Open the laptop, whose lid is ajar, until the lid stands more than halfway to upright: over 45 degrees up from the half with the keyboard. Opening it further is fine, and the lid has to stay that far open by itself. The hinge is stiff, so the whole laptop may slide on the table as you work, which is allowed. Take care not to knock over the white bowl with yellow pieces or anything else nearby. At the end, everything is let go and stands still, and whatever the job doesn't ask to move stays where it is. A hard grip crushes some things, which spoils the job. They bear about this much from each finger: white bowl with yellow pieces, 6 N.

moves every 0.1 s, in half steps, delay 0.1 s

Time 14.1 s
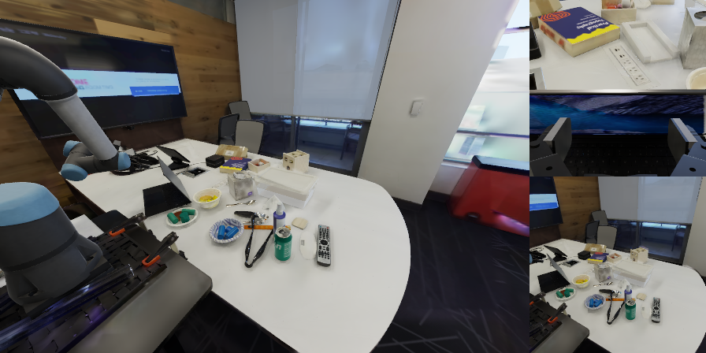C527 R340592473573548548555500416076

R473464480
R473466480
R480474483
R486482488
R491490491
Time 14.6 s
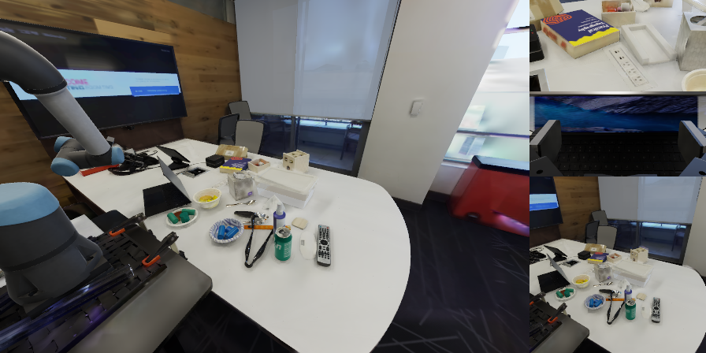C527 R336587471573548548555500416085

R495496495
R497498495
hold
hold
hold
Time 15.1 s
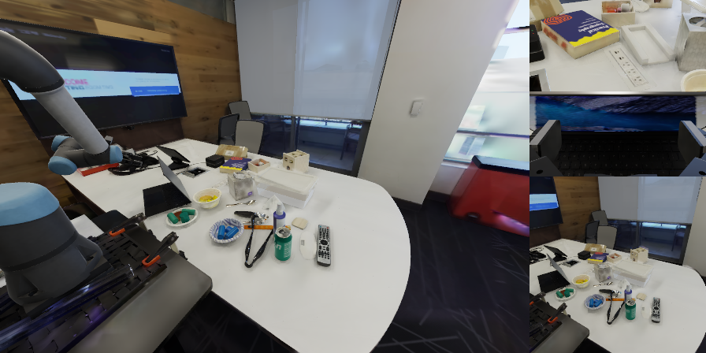C527 R336586470573548548555500416085

hold
hold
hold
hold
hold
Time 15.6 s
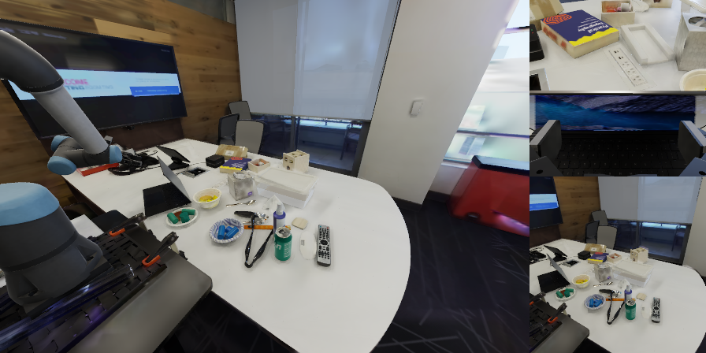C527 R335586470573548548555500416085

hold
hold
hold
hold
hold
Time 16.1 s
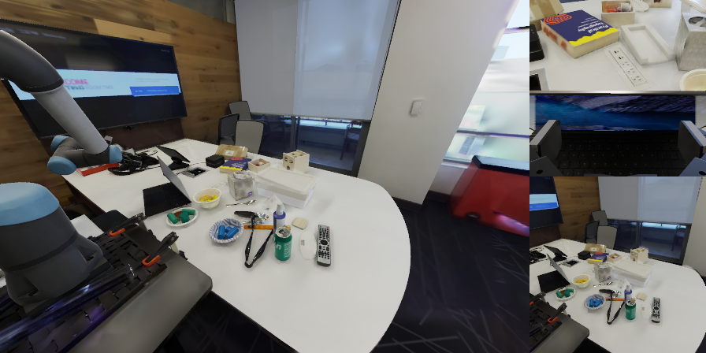C527 R335586470573548548555500416085

hold
hold
hold
hold
hold
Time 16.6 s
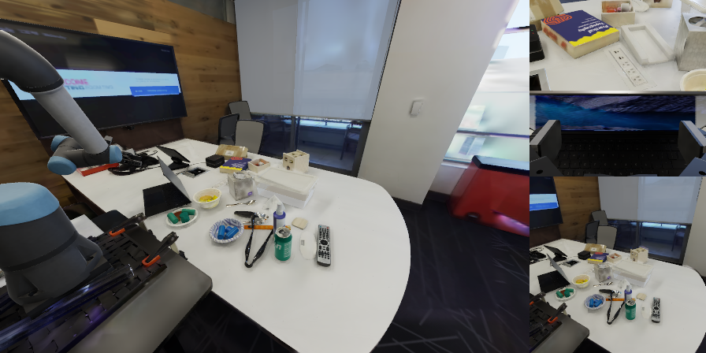C527 R335586470573548548555500416085

done
